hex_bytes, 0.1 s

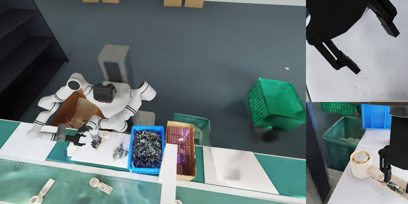R -546 1089 420, 71 69 15, 21 0 -98, 61. L -446 1123 399, -21 98 -6, 50 16 85, 43. Camera 1197, 0 81 59, 100 0 0

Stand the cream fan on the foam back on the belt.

8008008008008008000007BA7FD7638028097F148B
